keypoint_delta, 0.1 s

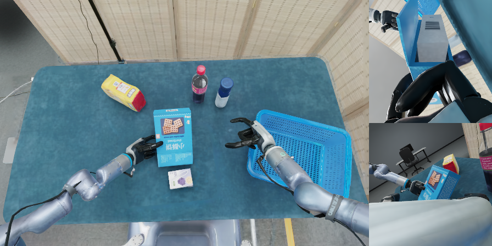R 144 685 213, -96 11 25, 27 46 85, 105, tips -19 68 139, -24 159 138, -30 78 91, -45 81 82, -56 79 62. L -103 801 223, 87 -21 45, -12 80 59, 51, tips 10 88 122, 29 132 141, 27 78 85, 41 83 72, 58 79 64. Camera 875, -1 94 35, 100 2 0

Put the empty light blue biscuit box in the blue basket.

R473514511506462512495492497 L503497507507452466494534525t500500500
